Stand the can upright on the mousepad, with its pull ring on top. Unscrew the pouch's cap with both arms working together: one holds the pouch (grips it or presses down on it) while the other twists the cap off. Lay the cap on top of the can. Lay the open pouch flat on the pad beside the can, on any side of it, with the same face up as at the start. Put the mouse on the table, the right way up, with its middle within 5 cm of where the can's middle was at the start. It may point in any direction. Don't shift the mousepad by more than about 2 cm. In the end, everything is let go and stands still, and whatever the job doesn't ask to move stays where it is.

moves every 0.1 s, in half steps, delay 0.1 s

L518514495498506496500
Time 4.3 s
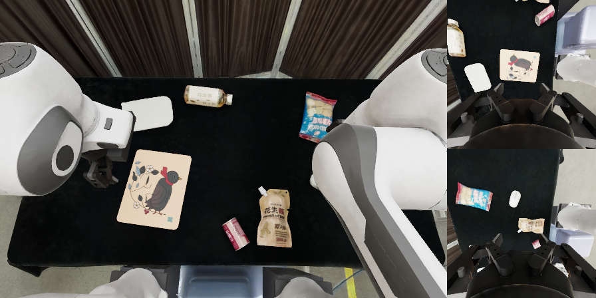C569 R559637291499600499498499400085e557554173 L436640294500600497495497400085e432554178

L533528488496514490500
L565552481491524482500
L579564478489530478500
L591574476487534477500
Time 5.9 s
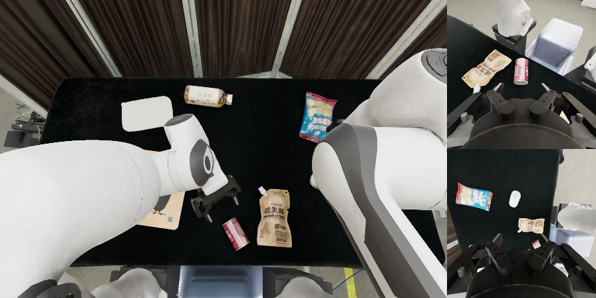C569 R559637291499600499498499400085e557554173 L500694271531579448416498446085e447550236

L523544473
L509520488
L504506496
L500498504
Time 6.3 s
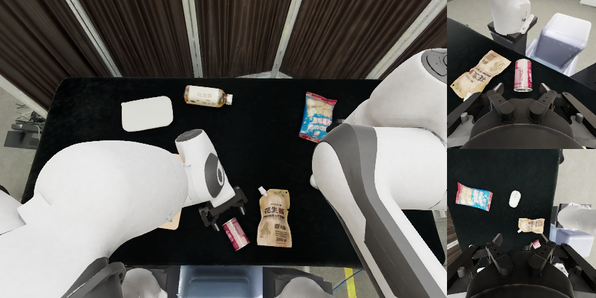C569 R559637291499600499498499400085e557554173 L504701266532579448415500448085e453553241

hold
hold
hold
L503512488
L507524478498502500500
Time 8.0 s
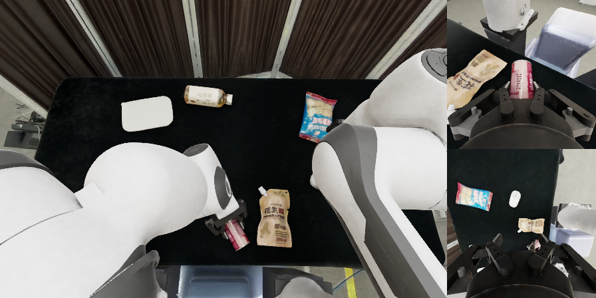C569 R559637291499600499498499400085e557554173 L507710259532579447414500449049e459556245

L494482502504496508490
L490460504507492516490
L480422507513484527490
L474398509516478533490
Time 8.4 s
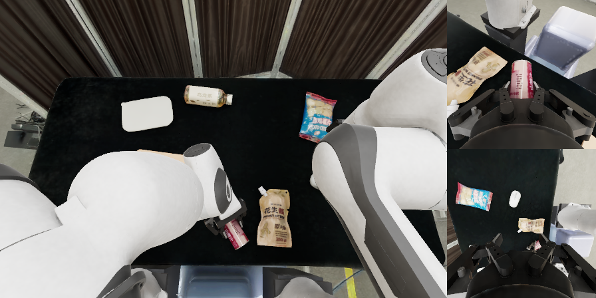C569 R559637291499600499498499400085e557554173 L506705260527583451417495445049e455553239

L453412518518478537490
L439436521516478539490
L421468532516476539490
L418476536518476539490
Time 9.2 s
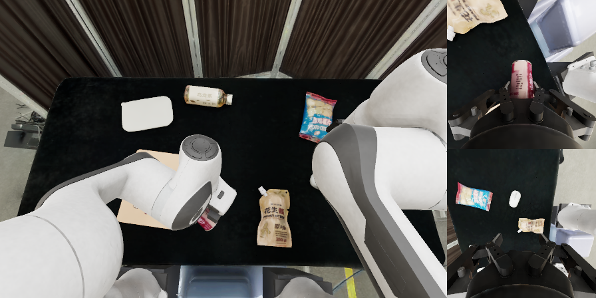C569 R559637291499600499498499400085e557554173 L477688272489597478451475416049e436545215

L406492542518476541490
L408492542518476539490
L406496542518476539490
L406496544518478541490
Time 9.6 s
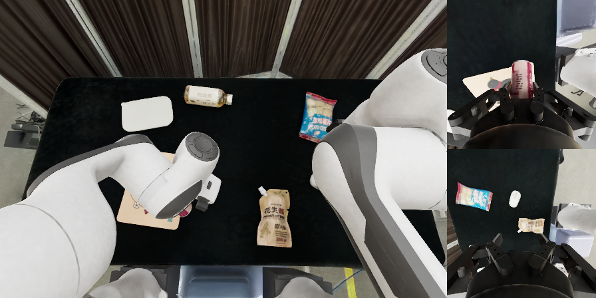C569 R559637291499600499498499400085e557554173 L458687281464592486475476406049e438546217

L408494544518478541490
L410492544518476539490
L410498544518476539490
L412504542518478539490
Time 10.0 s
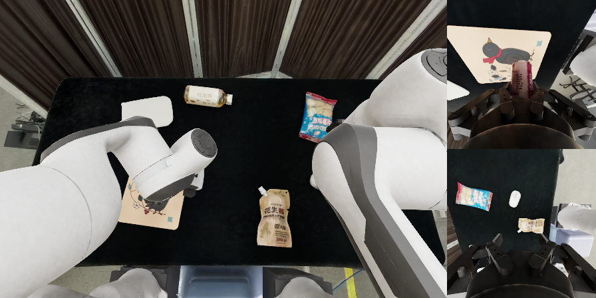C569 R559637291499600499498499400085e557554173 L438687289442580488498484401049e440547226

L430522535516480535490
L443532529513482529490
L461544522511488524490
L471548517509490520490
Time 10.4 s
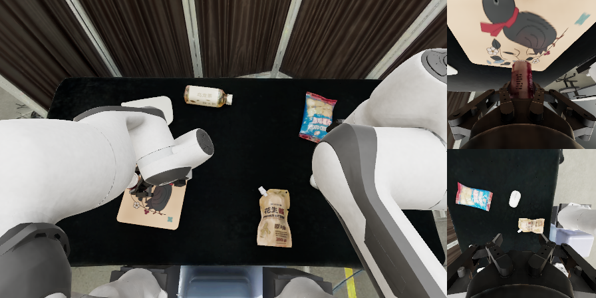C569 R559637291499600499498499400085e557554173 L425693295426566486515495401049e442551243

L484532511507494512490
L492514508504498506490
L498500508
L496506502
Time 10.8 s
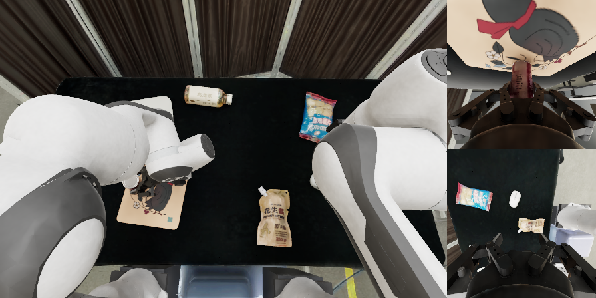C569 R559637291499600499498499400085e557554173 L423700296423562485518499402049e444557254

L496506502
L494504502
L494502502
L494502502
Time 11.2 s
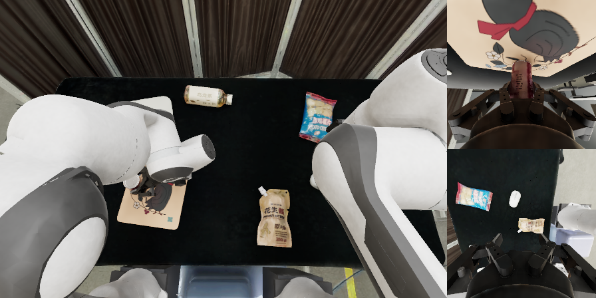C569 R559637291499600499498499400085e557554173 L423701296423562486518500402049e444557254

L494502502
L494502502
L494502502
L494502502
L494502502
L496502502
L496502502
L496502502
L496502502
L496500502500500500536
L496500502500500500536
L496500502500500500536
L496498502500500500528
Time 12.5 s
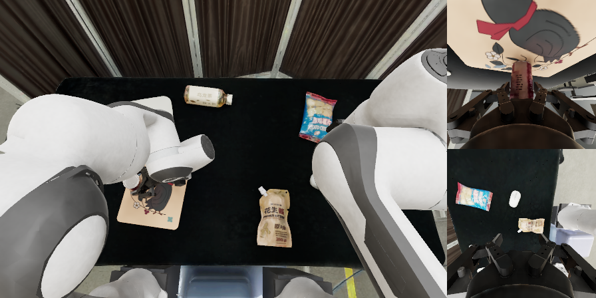C569 R559637291499600499498499400085e557553173 L422701296423562485518499402062e444557254

R510520504500504498500 L514482505502500496519
R520540509500508496500 L530470507502502494509
R539578518500512492500 L554448507499504488500
R547596526498516490500 L566438507499504484500
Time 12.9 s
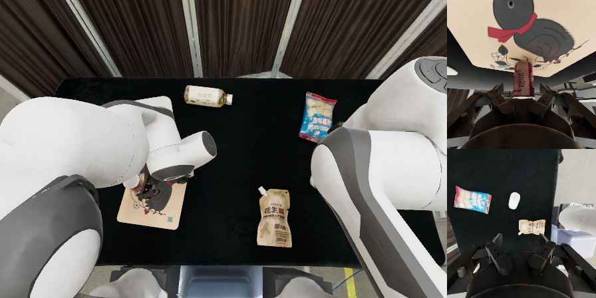C569 R562643292501600499494499400085e556552177 L427698298425565487517500401085e444555250

R553608528497520488500 L556430505499506474500
R553608530499520486500 L538428502498508464500
R553608528499518486500 L506438494500510456500
R553608526499518488500 L486448491500512454500
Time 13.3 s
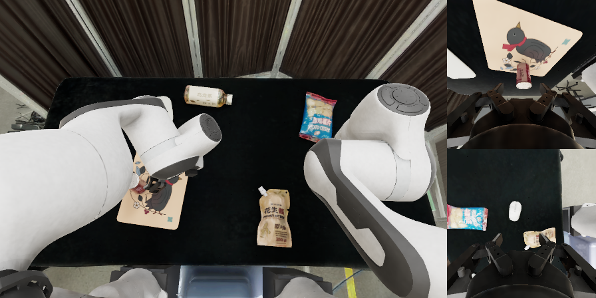C569 R573665297509600496480498402085e556547195 L437684300440579491511497401085e441548231

R553608528499518488500 L475458487500512454500
R553608526499518488500 L478460491498510454500
R543604520500514490500 L478456491500512456500
R537598514500508494500 L478456491500512454500
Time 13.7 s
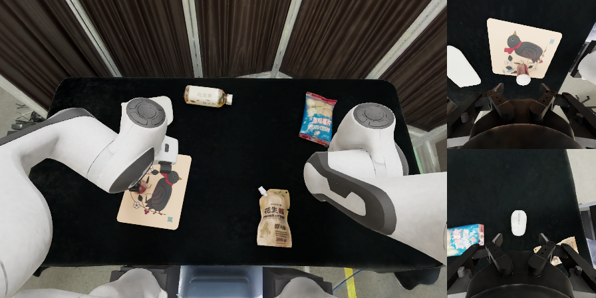C569 R583688301516599493466499406085e560547220 L433674299468595495501495400085e433546208

R522574507 L479456489500512454500
R514556501 L482456491498512454500
R506524502 L484456493500512454500
R502506502 L484454493500514454500
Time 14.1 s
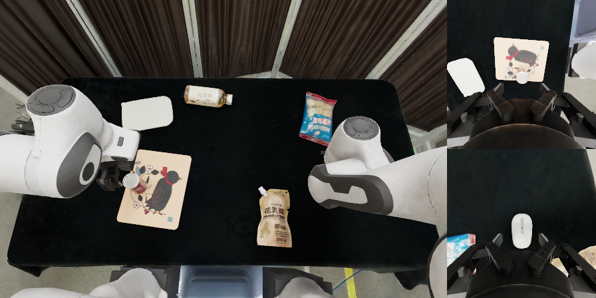C569 R587703301517598493464499407085e567551236 L428665298500600497491497400085e424549194

R500498504 L486462493500512462500
L490468496499508470500
L500484500499504484500
L504494498500502494500
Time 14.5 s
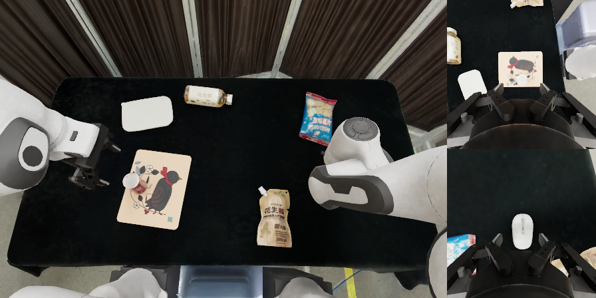C569 R588703302517598493464500407085e567551237 L424658297524597496484500401085e418551189

L506502498
L504500498
hold
hold
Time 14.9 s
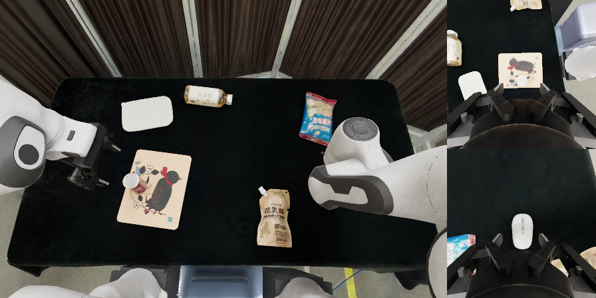C569 R588703302518598493464500407085e567551238 L424658297525597496484500401085e418551189

R500514496
R502530494
R502538494502500500495
R504536498502500500495
R504526500
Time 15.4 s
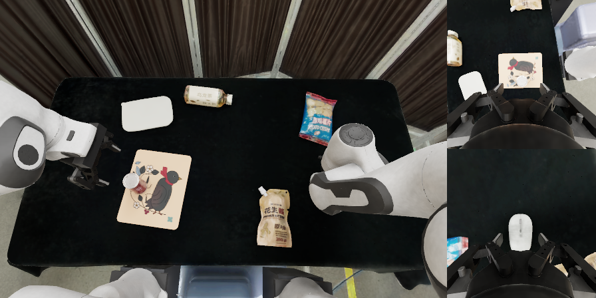C569 R588709300518598493464500407082e569553242 L424658297525597496484500401085e418551189

R504524502
R504514502500500500460
R502506502500500500460
R500500504502500500460
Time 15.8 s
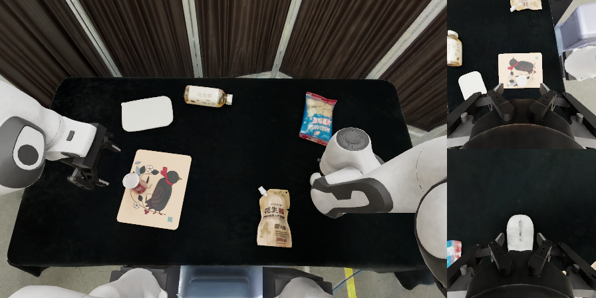C569 R588713300518598493464499407072e570556246 L424657297525597496484500401085e418551189

R500500502500500500460
R500500500500500500460
R500500500500500502460
R500500500500500502460
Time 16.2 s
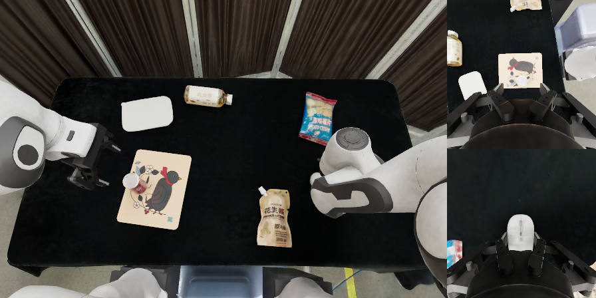C569 R588713300518598493464500407057e570556246 L424657297526597496484500401085e418551189

R500500500500500500460
hold
hold
hold
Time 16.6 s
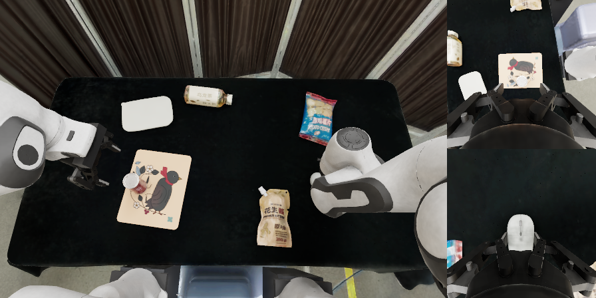C569 R588713300518598493464500407057e570555246 L424657297526597496484500401085e418551189

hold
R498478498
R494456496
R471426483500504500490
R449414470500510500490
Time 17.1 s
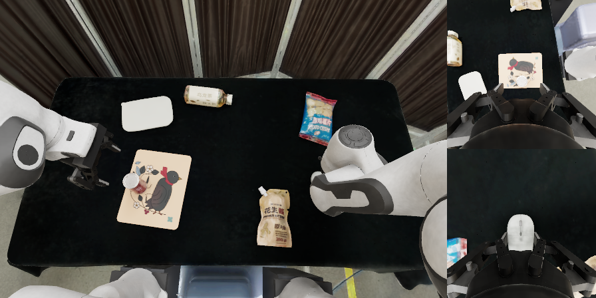C569 R587707300518598493463500407057e568553240 L424657297526597496484500401085e418551189

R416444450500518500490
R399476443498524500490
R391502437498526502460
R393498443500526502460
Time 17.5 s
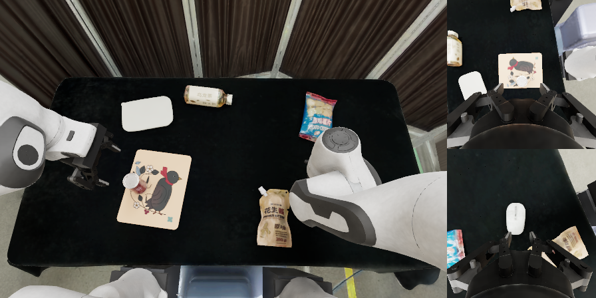C569 R570698290517598490450500413040e559547223 L424657297526597496484500401085e418551189

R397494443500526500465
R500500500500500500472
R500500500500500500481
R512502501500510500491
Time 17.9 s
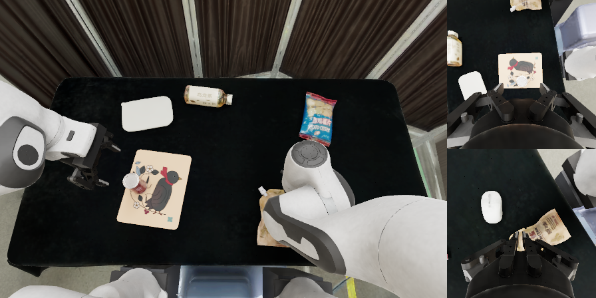C569 R557698283515598489441500419006e554546217 L424657297526597496484500401085e418551189

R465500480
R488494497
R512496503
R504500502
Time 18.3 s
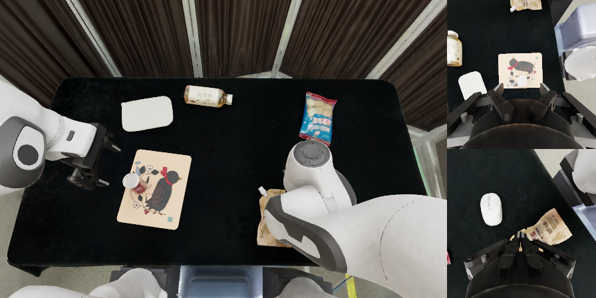C569 R556698282515598489439500421002e555546217 L424657297526597496484500401085e418551189

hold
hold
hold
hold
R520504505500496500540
